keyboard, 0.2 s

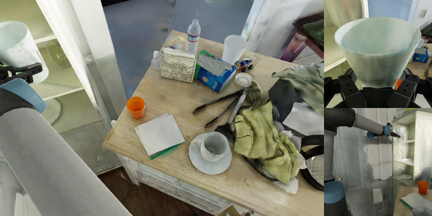R -328 366 352, 38 43 82, 91 -1 -42, 73. Camera 822, 0 85 52, 100 0 0

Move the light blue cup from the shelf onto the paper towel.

> d38 f37 w2 e1 x40
